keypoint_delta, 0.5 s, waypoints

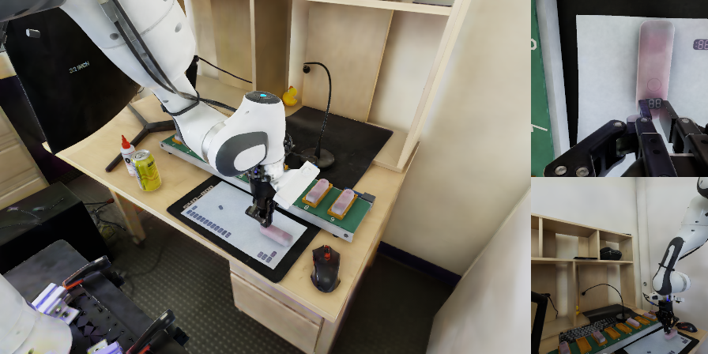R -2 584 523, 1 100 0, -59 1 -81, 16. Camera 632, -1 64 77, 100 1 0

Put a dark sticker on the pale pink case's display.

R498494505487500485505499511
